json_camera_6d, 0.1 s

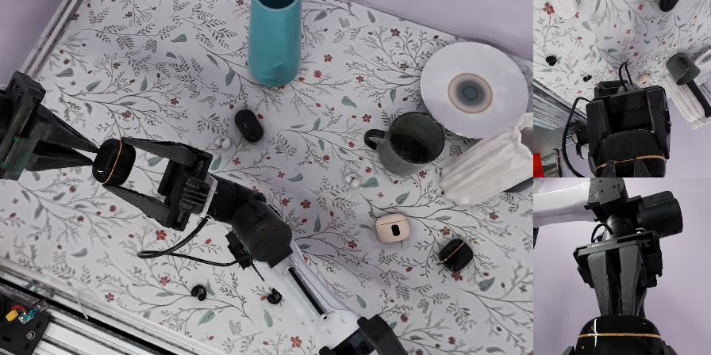R -168 -14 516, -78 -32 -53, 36 -93 3, 54. L -206 -29 496, 63 27 73, 51 -85 -13, 12. Camera 757, 0 -27 -96
{"right": {"position": [-0.168, -0.014, 0.516], "rotation": [0.506, 0.171, -0.845, 0.364, -0.931, 0.030], "gripper": 0.054}, "left": {"position": [-0.206, -0.029, 0.496], "rotation": [-0.583, -0.452, 0.675, 0.508, -0.851, -0.131], "gripper": 0.012}}

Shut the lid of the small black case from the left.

{"right": {"position": [-0.168, -0.014, 0.516], "rotation": [0.506, 0.170, -0.845, 0.364, -0.931, 0.030], "gripper": 0.049}, "left": {"position": [-0.207, -0.032, 0.493], "rotation": [-0.600, -0.446, 0.664, 0.508, -0.854, -0.115], "gripper": 0.012}}
